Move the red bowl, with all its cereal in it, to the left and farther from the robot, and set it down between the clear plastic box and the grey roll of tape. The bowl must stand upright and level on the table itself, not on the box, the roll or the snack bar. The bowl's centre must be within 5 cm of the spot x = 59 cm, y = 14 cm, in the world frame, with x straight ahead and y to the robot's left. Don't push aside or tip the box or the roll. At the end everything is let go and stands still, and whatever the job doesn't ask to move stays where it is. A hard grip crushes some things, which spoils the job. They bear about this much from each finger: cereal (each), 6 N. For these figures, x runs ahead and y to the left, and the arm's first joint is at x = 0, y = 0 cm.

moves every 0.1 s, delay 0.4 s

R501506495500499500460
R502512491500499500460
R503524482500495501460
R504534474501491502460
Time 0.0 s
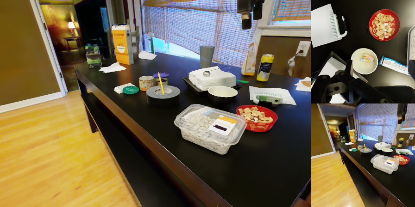C527 R569509378523597507434521428088e629400289

R505545466502483504470
R507551460503476505480
R510553459504471507489
R512553459504468507500
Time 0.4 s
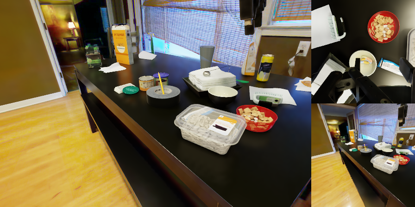C527 R570514375523597507436520426055e629400289

R513554460504469507500
R512555462504470507500
R510554466503478506500
R508553471502484504500
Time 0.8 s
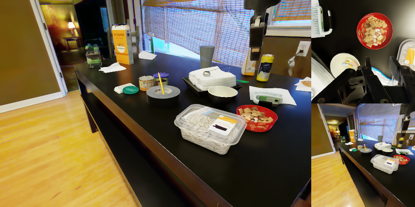C527 R570531364516598512455518413035e630400288

R506545480501492503500
R502538486499497502500
R499525492
R496514496
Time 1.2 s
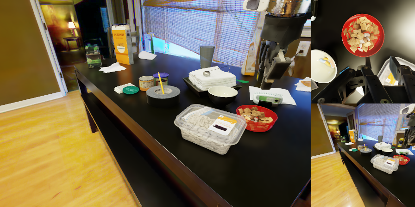C527 R574547354507598519478520405035e628400290

R494505501
R494501503
R495499503
R496499503
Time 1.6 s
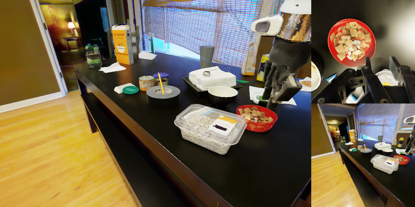C527 R576557349505598518480519404035e622400298

R497499502
hold
hold
hold
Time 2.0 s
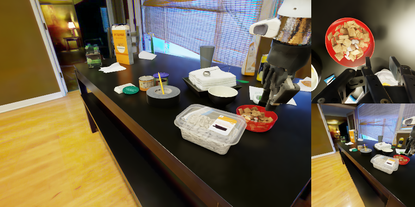C527 R575557350505598518480519404035e621400300

hold
hold
R502508501500500498500
R503515502500500497500
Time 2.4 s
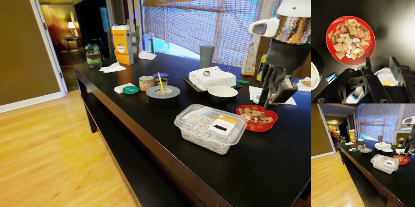C527 R574557350504598519480519404035e620400300

R505528504498502491500
R506538506496503486500
R506543508496503486500
R504544508497503489500
R504538507497502493500
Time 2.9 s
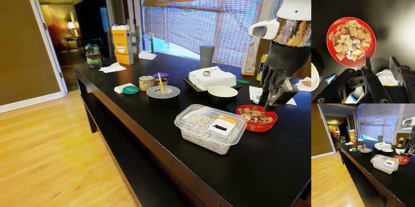C527 R575559350507598520480521404035e618401305

R506532507498502495500
R507524508499501496500
R508517508500501497500
R507510507501500497500
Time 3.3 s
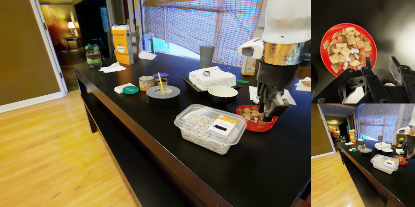C527 R576570351516597516480520404035e611405319

R507505506502500497500
R506502505502500497500
R506500505502500497500
R506499505502500497500
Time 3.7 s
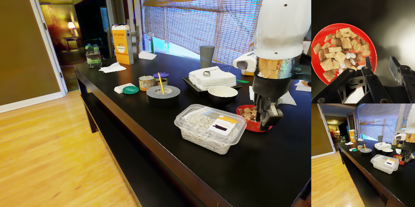C527 R577576352518597514480518404035e607409328

R507499505502500497500
R505499503
R503499502
hold
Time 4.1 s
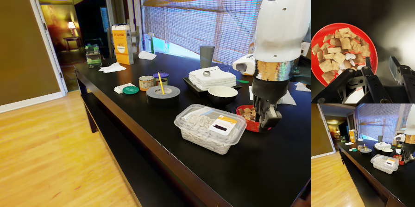C527 R577577352518597514480518404035e607410329

hold
hold
hold
hold
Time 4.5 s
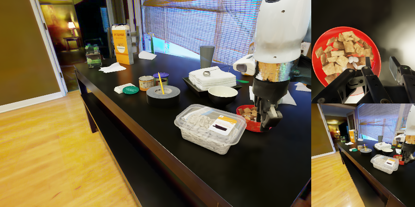C527 R578577353520597515480519404035e606410329

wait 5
R500499500500500500465
R500499500500500500465
R500499500500500500468
R501499499500500500478
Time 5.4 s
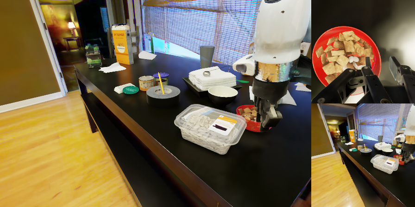C527 R578577353520597516480520404035e606410329

R501499499500500500488
hold
R501493499
R501486499
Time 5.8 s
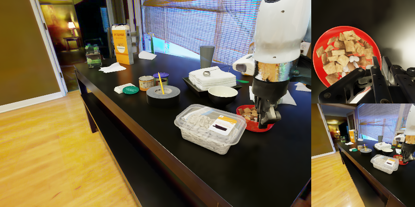C527 R578576353520597516480520404003e606410329

R500471499
R499458499
R499448500
R501442501501497500497
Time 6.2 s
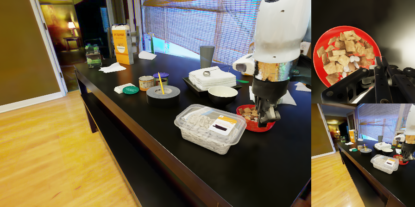C527 R578576354520597516479520404003e607409326

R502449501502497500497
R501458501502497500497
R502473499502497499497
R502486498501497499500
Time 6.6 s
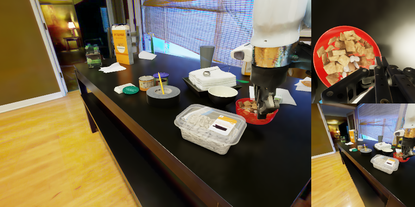C527 R575565354520597513477518404003e611404315

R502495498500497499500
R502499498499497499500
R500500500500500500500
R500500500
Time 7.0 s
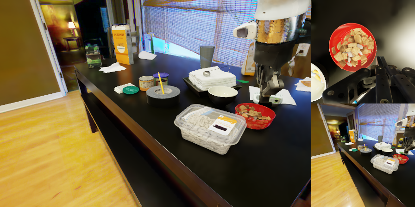C527 R575555354520597516478521405000e617400300

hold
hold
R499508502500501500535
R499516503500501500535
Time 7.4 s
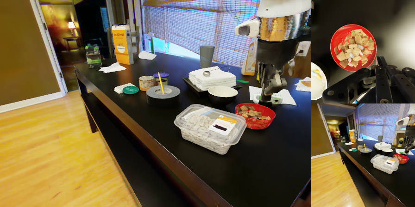C527 R576555354520597517478521405000e618400299

R500533505499502500532
R500548507498504501523
R497555507496504502513
R495557506495504503505
R493550505494503503500
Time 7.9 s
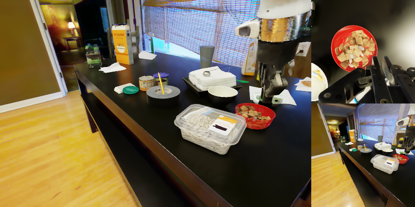C527 R577556354522596519479523405021e617401302

R493543504495503503500
R493534503496502503500
R494527503497501503500
R494520502497501502500
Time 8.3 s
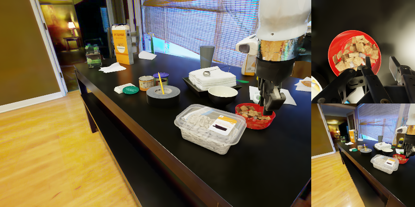C527 R579567356522596518477523406035e612404316

R494515501498501502500
R494511500498501502500
R495509500
R495509499
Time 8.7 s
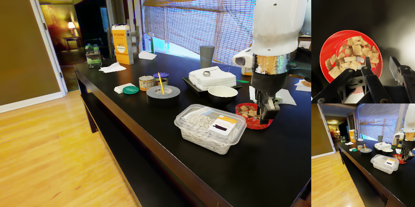C527 R579574357523596516476522405035e609408326

R496509499
R496508499
R497507499
R498504499
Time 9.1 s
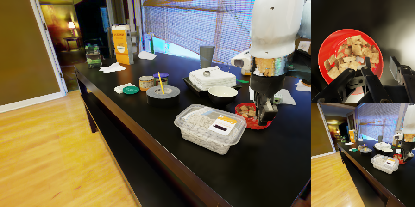C527 R579574357523596516475521406035e608409328

R498502500
hold
R500498500
R500498500
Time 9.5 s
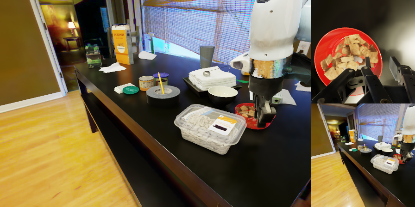C527 R578577357521597514474519405035e607410330

R501498500
R501498500
R501498500
R501498500
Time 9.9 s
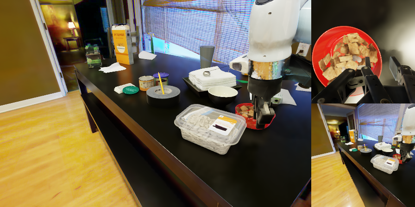C527 R578577357521597514474519405035e607411331

R501498500
R501498500
R501498500501500500464
R501498500501500500464
R501498500500500500468
R501498500500500500478
R501498500500500500487
R501499499
R501492499
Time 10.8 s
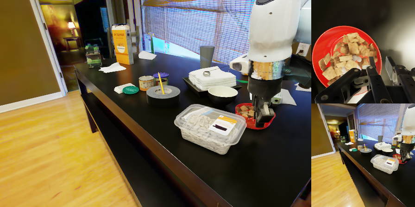C527 R578577357521597514474520405013e607411331

R501485499
R500471500
R499458500
R498448500
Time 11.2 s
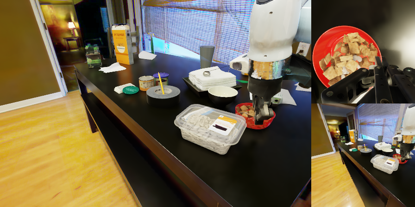C527 R578577357521597515474520405003e607410329

R500443501501497499497
R503450501502497498497
R504459501502497498497
R505474499501497497497
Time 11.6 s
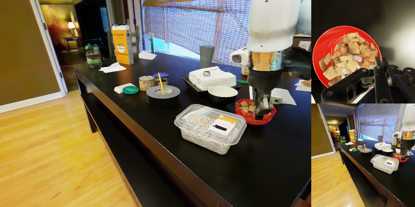C527 R575569357519597512472518406003e610406321

R505487497500498497497
R504495497499498497497
R503499497498498498497
R502500497498498498497
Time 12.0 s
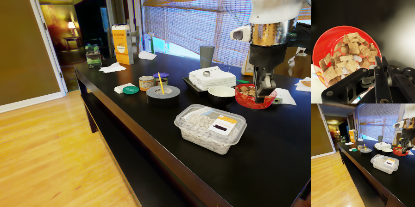C527 R575556358519597515473520406003e615401305

R501500498498499498497
hold
hold
R499499502
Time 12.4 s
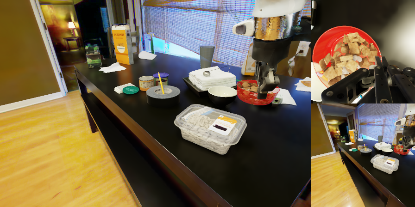C527 R575555358519597515474520406003e617400301

R499499503
R499499503
R499500502
R500500502
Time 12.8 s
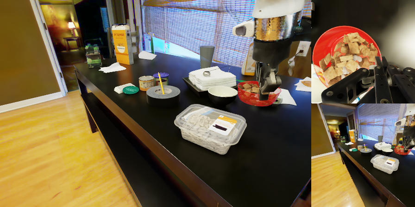C527 R576555357520597514475519405003e617400301

hold
hold
hold
hold
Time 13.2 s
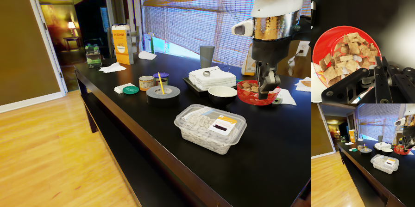C527 R575554357521597515475520405003e617400301

hold
hold
R493496500
R486492502
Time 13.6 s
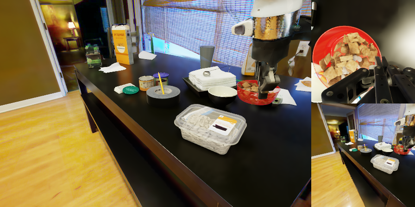C527 R576554358521597514474520405003e617400301

R469485504500502500497
R454480506500504500497
R437481508500508500497
R426484510500513500497
R419493511499518500497
R416501512498522500497
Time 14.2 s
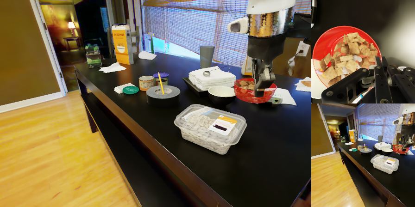C527 R570551359521597514473520406003e616401301

R414508513497523499497
R414513515497524499497
R413515516497523499497
R412516517498521499497
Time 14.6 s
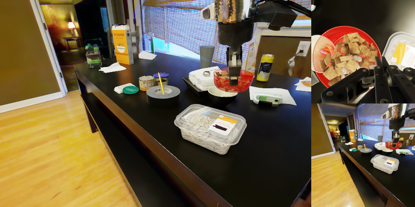C527 R549544363521597514462521410003e611402306

R411519518499516498497
R411522518499512498497
R424540518500508497497
R438557518501506497497
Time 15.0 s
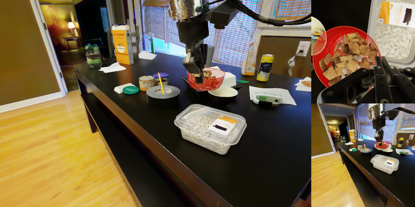C527 R526543366522597507444519419003e599409320

R462569516502505497497
R481573513503504497497
R492565511503503497497
R495556510504502498497
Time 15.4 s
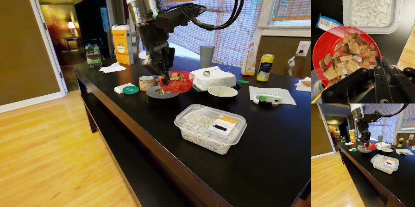C527 R502547368522598503438516423003e587421331

R495544509504502499497
R495537508505502500497
R496531507505502500497
R497528507505501500497
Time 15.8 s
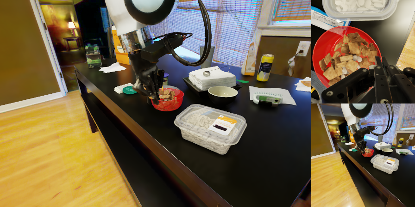C527 R499564370525597500437516424003e578432338

R498525507505501500497
R498523507505501500497
R499519506505501500497
R499517506505501499497
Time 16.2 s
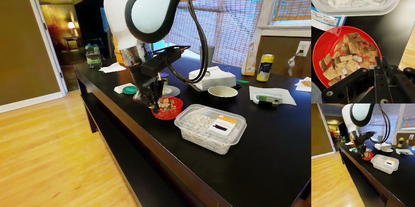C527 R498571370525597500437516424003e575437340

R499514506505501499497
R500513506505502499497
R500513506505502499497
R501513506505502499497
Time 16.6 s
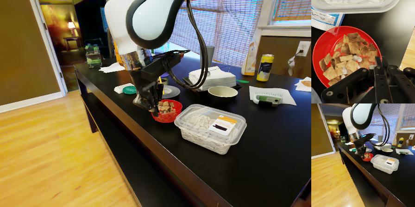C527 R498573370524597500437516424003e574438340

R500512504504501500497
R499509502
R499505501
hold
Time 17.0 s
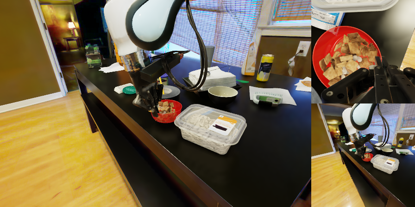C527 R498574371525597502437518425003e573439340

hold
hold
R501500500499500500540
R501500500499500500540
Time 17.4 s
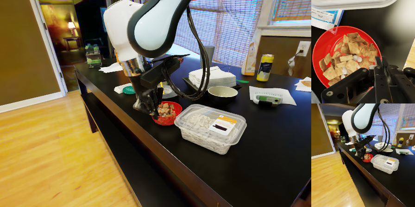C527 R497577371525597504436520426003e572440339

R501500500499500500540
R501500499499500500540
R498492499499500500540
R496483498499500500540
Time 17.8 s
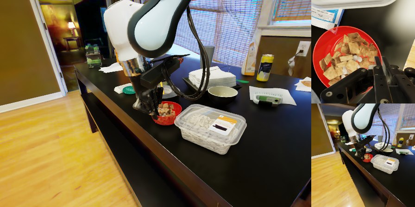C527 R497577372525597505436520426015e572440339

R492465497499500500540
R490448495499499499536
R490434492498499498527
R491426490498499498518
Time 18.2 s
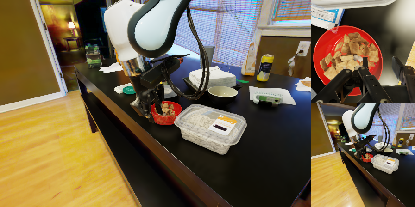C527 R497576372524597505436520426051e572439339

R495435490498499498509
R498448490497499498500
R503468491497499498500
R506482491497499497500
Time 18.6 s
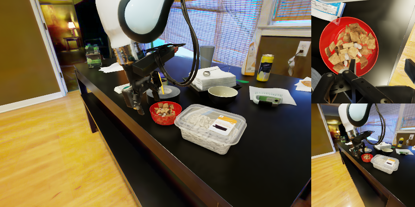C527 R491563373523597506435520426088e574436337

R507491491497498497500
R507494491497498497500
R506494491497498498500
R506494492497499498500
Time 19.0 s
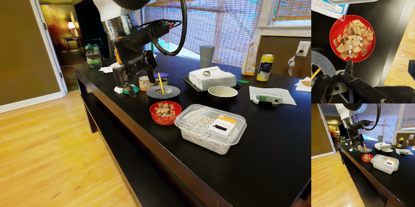C527 R489551373523597507435520427088e576431334

R505493493497499498500
R504493495
R503494497
R501497499
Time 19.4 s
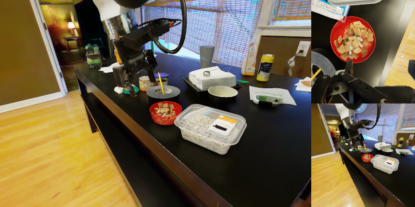C527 R490552372524597505436520426088e576431334

hold
hold
R501502500
R501502500
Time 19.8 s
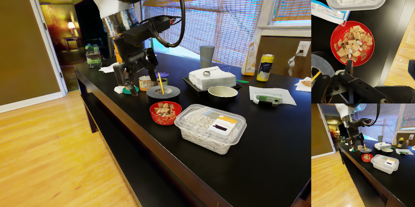C527 R491550371525597504436519425088e576430334

R501502500
hold
hold
hold
